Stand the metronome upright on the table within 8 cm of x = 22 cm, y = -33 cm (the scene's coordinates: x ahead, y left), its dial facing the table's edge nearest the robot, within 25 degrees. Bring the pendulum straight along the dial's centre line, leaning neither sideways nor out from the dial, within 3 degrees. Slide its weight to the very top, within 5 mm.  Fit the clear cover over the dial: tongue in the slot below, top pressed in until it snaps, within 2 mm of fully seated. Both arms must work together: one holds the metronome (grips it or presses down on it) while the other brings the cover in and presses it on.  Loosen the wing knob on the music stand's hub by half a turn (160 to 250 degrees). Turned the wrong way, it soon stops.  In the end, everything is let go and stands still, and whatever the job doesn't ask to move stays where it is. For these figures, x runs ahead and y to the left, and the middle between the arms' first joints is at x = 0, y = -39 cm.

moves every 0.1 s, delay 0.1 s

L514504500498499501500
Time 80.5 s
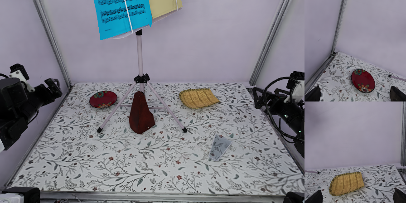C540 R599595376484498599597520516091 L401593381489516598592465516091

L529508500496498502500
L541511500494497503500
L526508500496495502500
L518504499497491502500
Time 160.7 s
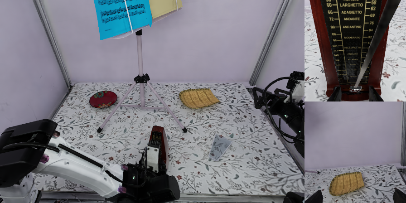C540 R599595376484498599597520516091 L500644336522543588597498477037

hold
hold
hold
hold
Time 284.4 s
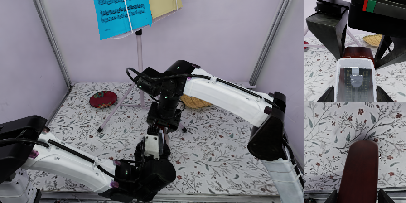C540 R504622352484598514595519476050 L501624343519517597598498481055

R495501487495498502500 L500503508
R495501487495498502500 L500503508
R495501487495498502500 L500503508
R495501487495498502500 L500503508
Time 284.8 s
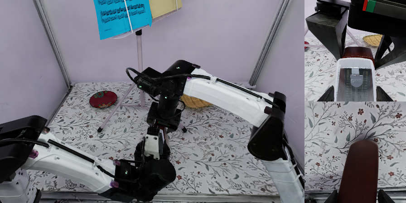C540 R504622352484598514595519476050 L501624343519517597598498481055

R495501487495498502500 L500503508
R495501487495498502500 L500503508
R495501487495498502500 L501503508
R495501487495498502500 L501503508
R495501487495498502500 L500503508
R495501487495498502500 L500503508
R495501487495498502500 L501503508
R495501487495498502500 L501503508
R495501487495498502500 L500503508
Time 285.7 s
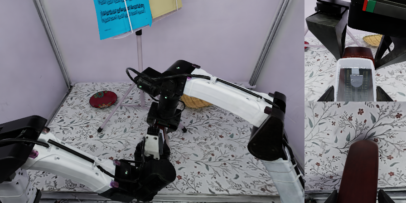C540 R504622352484598514595519476050 L501624343519517597598498481055

R495501487495498502500 L500503508
R495501487495498502500 L500503508
R495501487495498502500 L501503508
R495501487495498502500 L501503508
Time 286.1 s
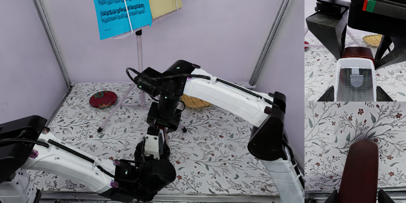C540 R504622352484598514595519476050 L501624343519517597598498481055

R495501487495498502500 L500503508
R495501487495498502500 L500503508
R495501487495498502500 L500503508
R495501487495498502500 L500503508
R495501487495498502500 L501503508
R495501487495498502500 L500503508
R495501487495498502500 L500503508
R495501487495498502500 L500503508
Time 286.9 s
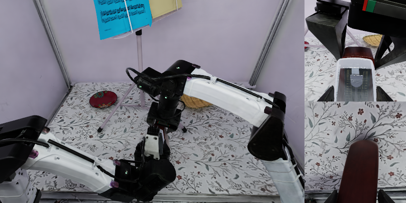C540 R504622352484598514595519476050 L501624343520517597598498481055

R495501487495498502500 L500503508
R495501487495498502500 L501503508
R495501487495498502500 L501503508
R495501487495498502500 L500503508
R495501487495498502500 L500503508
R495501487495498502500 L500503508
R495501487495498502500 L500503508
R495501487495498502500 L500503508
R495501487495498502500 L500503508
R495501487495498502500 L500503508
R495501487495498502500 L500503508
R495501487495498502500 L500503508
R495501487495498502500 L500503508
R495501487495498502500 L500503508
R495501487495498502500 L500503508
R495501487495498502500 L500503508
R495501487495498502500 L500503508
R495501487495498502500 L500503508
R495501487495498502500 L500503508
R495501487495498502500 L500503508
R495501487495498502500 L500503508
R495501487495498502500 L500503508
R495501487495498502500 L500503508
R495501487495498502500 L500503508
R495501487495498502500 L500503508
R495501487495498502500 L500503508
R495501487495498502500 L500503508
R495501487495498502500 L500503508
R495501487495498502500 L500503508
R495501487495498502500 L500503508
R495501487495498502500 L500503508
R495501487495498502500 L500503508
R495501487495498502500 L500503508
R495501487495498502500 L500503508
R495501487495498502500 L500503508
R495501487495498502500 L500503508
R495501487495498502500 L500503508
R495501487495498502500 L500503508
R495501488495498502500 L501503507499500503500
R495501489495498502500 L502503506499500504500
R495501491495498502500 L502503504499500505500
R495501492495498502500 L503503503499500506500
R495500492495498502500 L502503503499500505500
R495501492495498502500 L502503503499500504500
R494501491495498502500 L501503504499500503500
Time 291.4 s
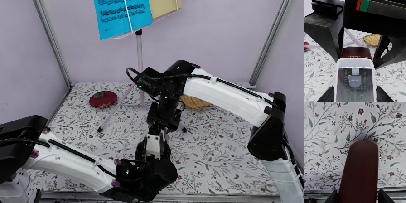C540 R504622352484598514595519477050 L501624343519517597598499481055

R494501489495499502500 L501503506499500503500
R494501488495499502500 L501503507
R494501487495499502500 L501503508
R494501487495499502500 L501503507
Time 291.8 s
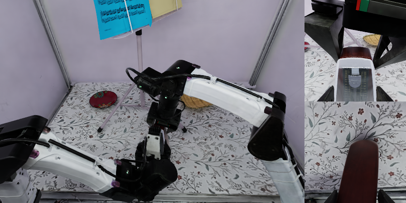C540 R504622352484598514595519477050 L501624343519517597598500481055

R494501487495499502500 L501503507
R494501488495499502500 L501503507
R494501488495499502500 L501503507
R494501488495499502500 L501503507
R494501488495499502500 L501503507
R494501488495499502500 L501503507
R495501489495500502500 L501503507
R495501489495500502500 L501503507
R495501489495500502500 L501503507
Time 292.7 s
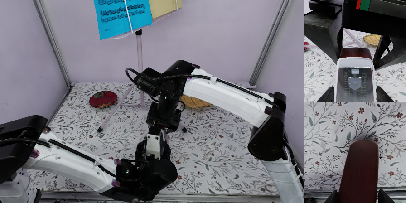C540 R504622351484598514596519478050 L501625343519517597598500481055

R495501489495500502500 L501503507
R495501489495500502500 L501503506
R495501489495500502500 L501503507
R495501489495500502500 L501503507
R495501489495500502500 L501503507
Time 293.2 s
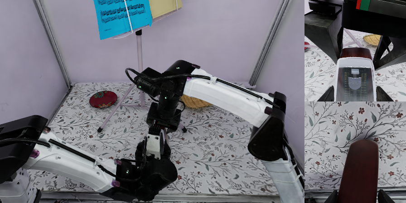C540 R504622351484598514596519478050 L501625343519517597598500481055

R495501489495500502500 L501503507
R495501489495500502500 L501503507
R495501489495500502500 L501503507
R495501489495500502500 L501503506
